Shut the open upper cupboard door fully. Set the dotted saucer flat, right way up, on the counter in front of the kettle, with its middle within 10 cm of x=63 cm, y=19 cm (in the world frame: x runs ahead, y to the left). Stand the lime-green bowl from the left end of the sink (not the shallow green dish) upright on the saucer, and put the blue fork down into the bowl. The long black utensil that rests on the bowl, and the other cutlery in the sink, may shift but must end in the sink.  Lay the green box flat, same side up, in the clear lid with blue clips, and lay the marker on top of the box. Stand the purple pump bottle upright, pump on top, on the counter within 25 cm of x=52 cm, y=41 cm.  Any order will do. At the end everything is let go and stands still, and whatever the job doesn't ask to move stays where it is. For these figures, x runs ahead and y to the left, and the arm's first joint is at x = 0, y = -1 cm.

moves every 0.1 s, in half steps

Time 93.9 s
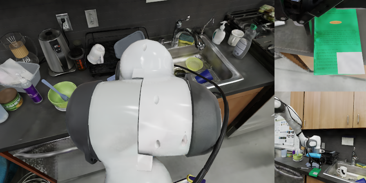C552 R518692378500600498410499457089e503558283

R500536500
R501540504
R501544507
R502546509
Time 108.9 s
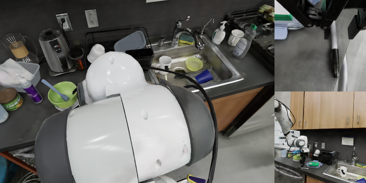C552 R479694365500600501438499578037e498555274

R500554508
R498542507
R495532507
R494522505
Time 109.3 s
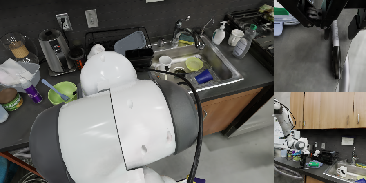C552 R479698365500600501438500578037e495556278

R494516505
R494514505
R494512505
R494514505
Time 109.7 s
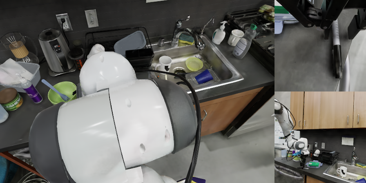C552 R479699365500600500437500578037e494556278

R497512505
R498510507500498500464
R502504509500498500464
R500500500500500500467
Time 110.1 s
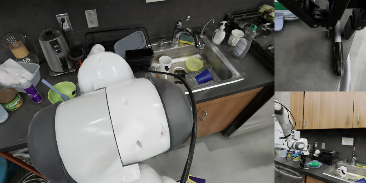C552 R478700365499600500437499577019e494557279

R500500500500500500477
R500500500500500500487
R500500500500500500490
R500500500500500500490
R500470500500500500490
R500440500
